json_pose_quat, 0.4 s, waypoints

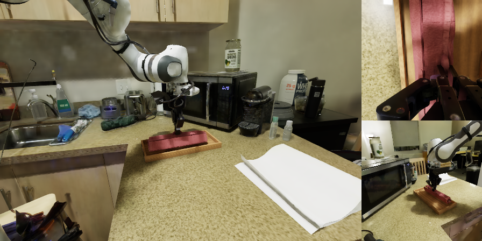R 606 88 81, -2 3 -100, 44 90 1, 9. Camera 165 -434 375, 62 71 -33, 74 -67 -3
{"arm": {"position": [0.606, 0.088, 0.081], "rotation": [0.015, -0.224, -0.974, -0.011], "gripper": 0.009}}

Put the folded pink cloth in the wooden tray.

{"arm": {"position": [0.632, 0.118, 0.040], "rotation": [0.002, -0.233, -0.973, 0.001], "gripper": 0.000}}
